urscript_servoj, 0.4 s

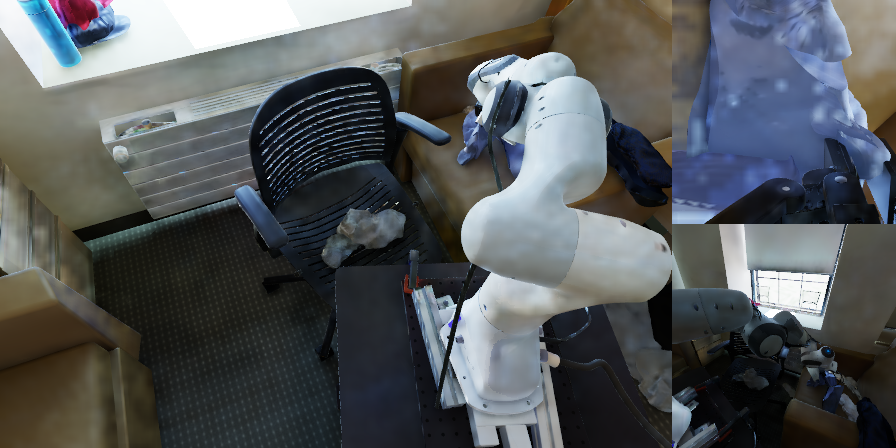R joints -19 86 3 -54 41 159 -26, 771 -230 118, 45 13 -88, 43 83 34, 14. Camera -266 313 1147, 54 -3 -84, -6 -100 0
servoj([-0.3338, 1.4954, 0.0474, -0.9484, 0.7184, 2.7681, -0.4624])
rq_move(215)

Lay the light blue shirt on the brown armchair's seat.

servoj([-0.3397, 1.5700, 0.0439, -0.8622, 0.7094, 2.7543, -0.4579])
rq_move(239)
